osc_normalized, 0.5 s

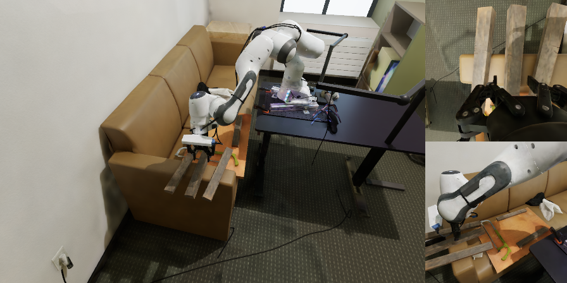R 402 653 324, -7 20 -98, 100 3 -6, 70. Camera 151 1418 1197, 18 -71 -68, -97 -25 0

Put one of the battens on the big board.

[-0.003, 0.000, -0.087, -0.006, 0.005, 0.000, -0.56]
